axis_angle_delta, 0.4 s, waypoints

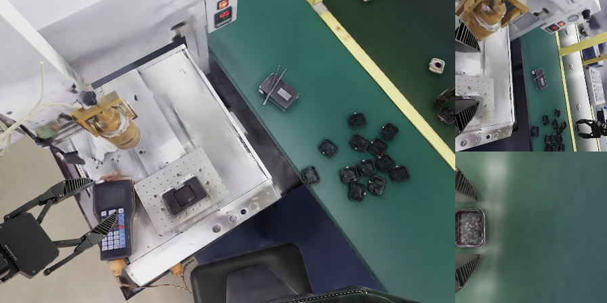R 358 -620 8, 0 -1 -100, -89 -46 0, 63. L 302 232 260, 45 -71 -54, -89 -39 -22, 59. Camera 208 38 754, 25 -6 -97, -23 -97 0

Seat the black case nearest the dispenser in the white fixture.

right position: -1.5 10.0 12.1; rotation: 0.76 -0.10 0.64 0.5; gripper: 6.4
left position: 0.0 0.0 0.0; rotation: -0.05 -0.48 0.87 0.1; gripper: 6.0
